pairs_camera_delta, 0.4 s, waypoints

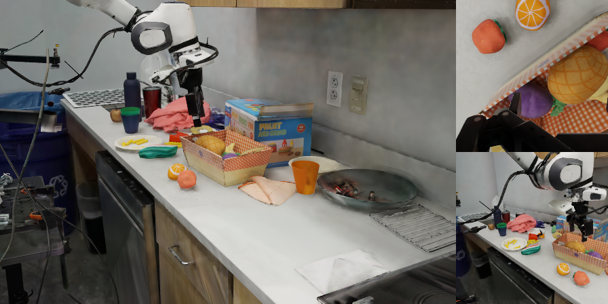R -83 -89 1381, 18 92 36, 6 -38 92, 88. Camera 508, 0 -95 -30

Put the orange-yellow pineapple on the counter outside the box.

position x=+27 y=+2 z=+55 rotation rx=-3.8 ry=+16.4 rz=+5.5
